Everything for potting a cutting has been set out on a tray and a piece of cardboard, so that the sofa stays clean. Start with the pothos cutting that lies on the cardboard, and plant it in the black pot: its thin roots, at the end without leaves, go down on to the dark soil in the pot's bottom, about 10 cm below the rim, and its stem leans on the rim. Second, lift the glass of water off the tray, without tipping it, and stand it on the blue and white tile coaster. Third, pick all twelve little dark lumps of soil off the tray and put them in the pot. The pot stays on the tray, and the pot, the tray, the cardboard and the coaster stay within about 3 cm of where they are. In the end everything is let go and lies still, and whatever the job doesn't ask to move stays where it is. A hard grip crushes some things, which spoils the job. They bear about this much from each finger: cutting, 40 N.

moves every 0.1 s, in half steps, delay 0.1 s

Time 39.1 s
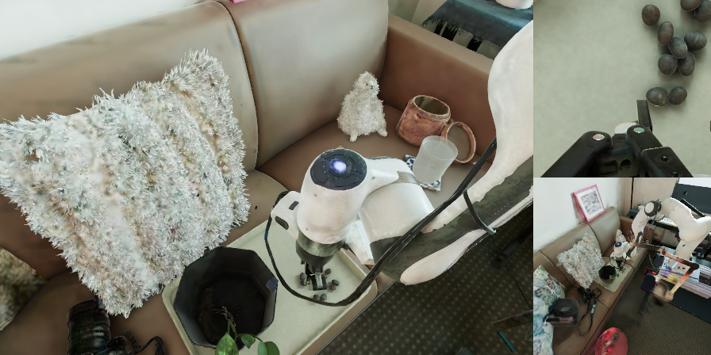C551 R524662313501600499510499400044e599511305

R490562502503494501500
R489550505503494501500
R488538507503494501500
R490524508503494501500e481520490
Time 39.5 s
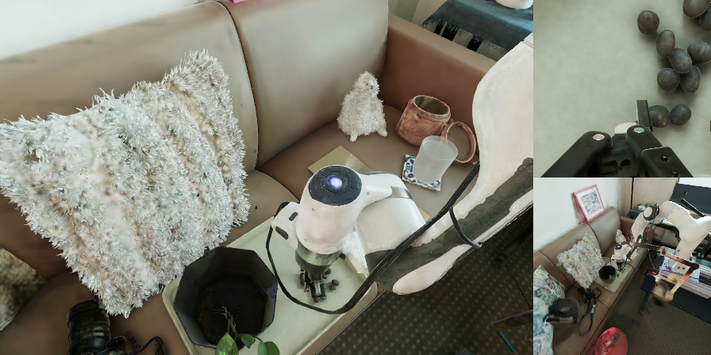C551 R524670312501600498509498400044e598517304

R491516510503494501500e484510493
R492510507503494501500
R493506505
R494504502
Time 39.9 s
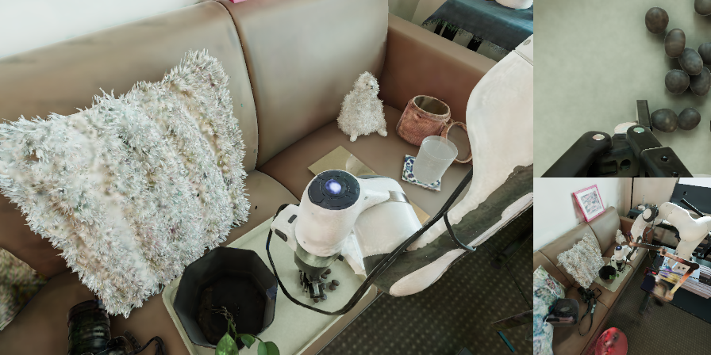C551 R524672313500600499510499401044e596519303

R496504502
R496504502500496500460
R498504501500498500460
R497502499500500500460
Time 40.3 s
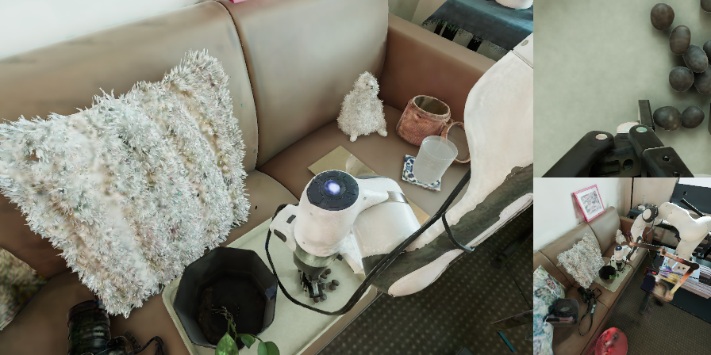C551 R523672313500600500512500401036e596519303

R499502498500500500470
R499502498500500500471
R499502498500500500471
R499502498500500500471
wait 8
R499486498
R499470498
R491424495500494500490
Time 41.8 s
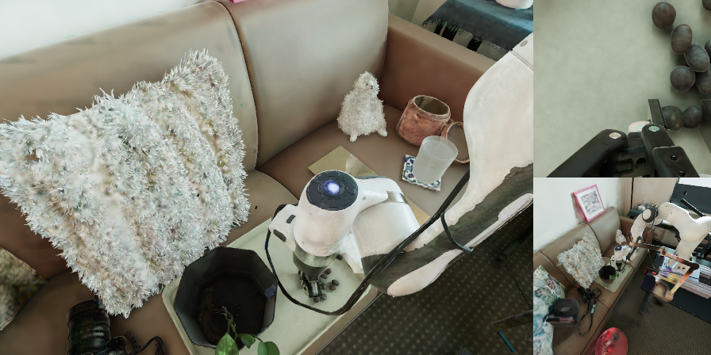C551 R523672313500600500512500401029e596519303

R485380491499486498490
R478332483499476498490
R479302476500468496490
R483290470501462493490
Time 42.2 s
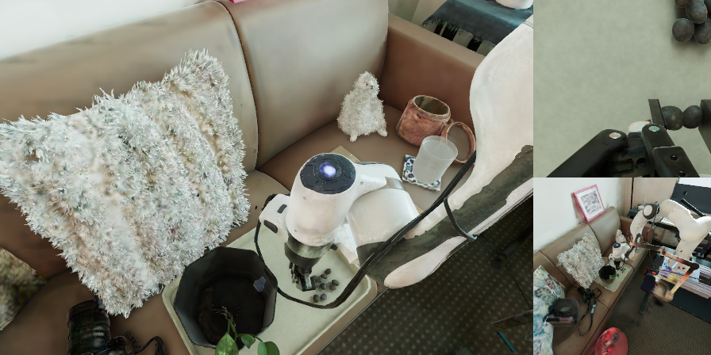C551 R516660313496600500519500402029e596511303

R487292462503458490490
R466322447502454488490
R443352435502452488490
R416414426503452490490
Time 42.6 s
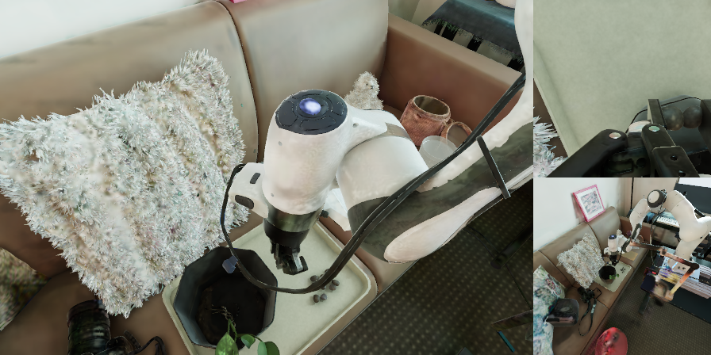C551 R507636310496600499536501407029e597494302

R397466423503456490490
R416534443503466492490
R436582464501478493490
R469616489500488494490
